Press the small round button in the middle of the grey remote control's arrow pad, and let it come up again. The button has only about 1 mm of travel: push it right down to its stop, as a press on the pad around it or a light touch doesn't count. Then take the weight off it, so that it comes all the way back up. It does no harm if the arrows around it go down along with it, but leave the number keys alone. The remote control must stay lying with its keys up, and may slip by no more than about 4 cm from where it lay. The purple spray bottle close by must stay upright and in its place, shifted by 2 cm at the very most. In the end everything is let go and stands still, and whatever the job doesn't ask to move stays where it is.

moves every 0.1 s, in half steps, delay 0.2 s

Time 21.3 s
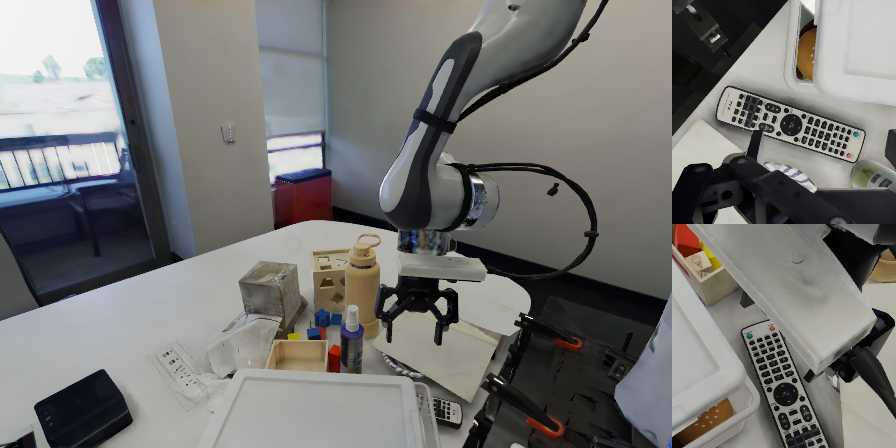C521 R536612373492595470400492500088e586450357

hold
hold
hold
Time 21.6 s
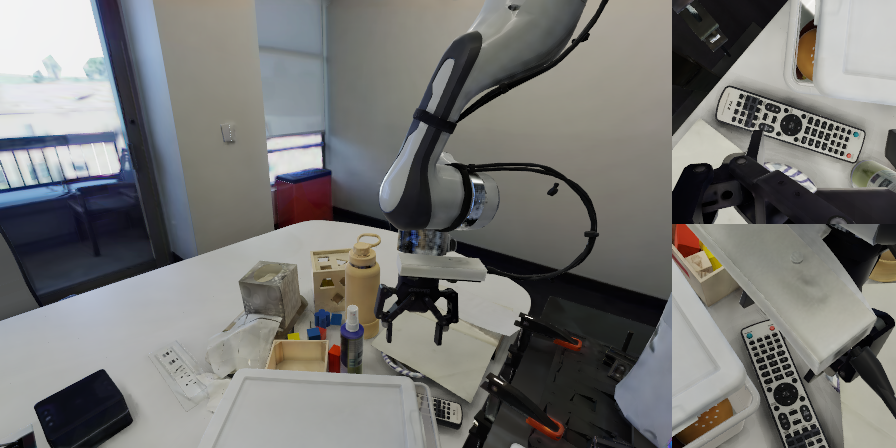C521 R536612373492595470400491500088e586450357

done
